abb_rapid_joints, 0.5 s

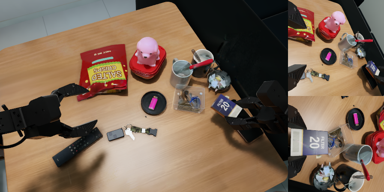R joints 27 -42 -34 -159 -41 89 23, 326 -295 113, 49 25 -83, 56 -82 8, 57. L joints -45 76 -40 -131 30 29 -48, 424 137 230, 33 -64 -69, -91 -1 -42, 78. Camera 163 61 777, 41 -12 -90, -29 -96 0
T_ROB_R: MoveAbsJ [26.6,-41.8,-34.5,-158.8,-41.5,89.2,22.6], vmax, fine, tool0;
T_ROB_R: g_MoveTo 57.2;
T_ROB_L: MoveAbsJ [-44.9,76.4,-39.6,-130.9,30.0,29.3,-47.9], vmax, fine, tool0;
T_ROB_L: g_MoveTo 77.6;

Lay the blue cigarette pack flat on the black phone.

T_ROB_R: MoveAbsJ [36.8,-37.1,-49.4,-152.3,-58.9,87.4,9.2], vmax, fine, tool0;
T_ROB_R: g_MoveTo 43.2;
T_ROB_L: g_MoveTo 77.9;
